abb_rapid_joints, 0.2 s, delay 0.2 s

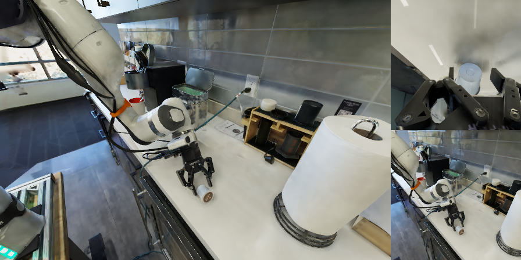R joints 14 29 -30 -120 -48 141 123, 533 -270 21, -9 -66 -74, 99 -13 0, 64. Camera 303 -507 487, 53 65 -54, 78 -62 1
MoveAbsJ [13.7,28.5,-30.4,-120.4,-47.8,141.5,123.2], vmax, fine, tool0;
g_MoveTo 63.9;

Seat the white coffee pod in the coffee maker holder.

MoveAbsJ [7.5,21.1,-26.9,-122.1,-36.7,142.8,108.7], vmax, fine, tool0;
g_MoveTo 87.6;
